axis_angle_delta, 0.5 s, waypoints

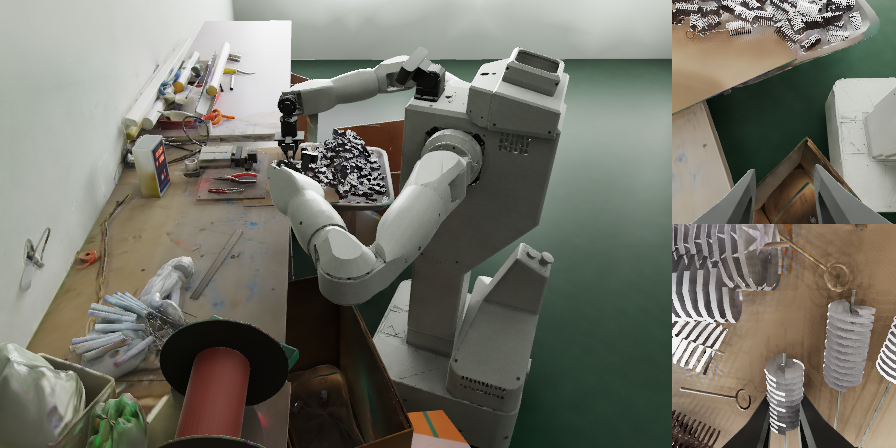R 624 -219 17, -1 0 -100, 92 39 -1, 16. L 380 163 133, 1 -72 -69, -100 1 -3, 36. Camera -223 1478 1021, 30 -77 -56, -93 -37 0

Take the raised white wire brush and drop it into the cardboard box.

right position: 0.0 0.0 3.5; rotation: 0.86 -0.32 -0.40 0.2; gripper: 1.1
left position: 10.0 -8.9 6.0; rotation: -0.70 -0.04 0.71 14.5; gripper: 3.8
